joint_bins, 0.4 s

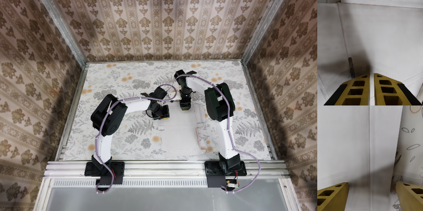R joints 25 129 99 -60 -2 -70, 385 -123 13, -3 2 -100, 100 7 -3, 61. L joints -40 116 72 -26 19 -47, 294 -15 14, 3 -45 -89, 6 -89 45, 0. Camera -169 0 946, 50 3 -86, 0 -100 -3

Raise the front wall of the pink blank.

129 129 129 127 129 129 143 128 128 128 128 128 128 0
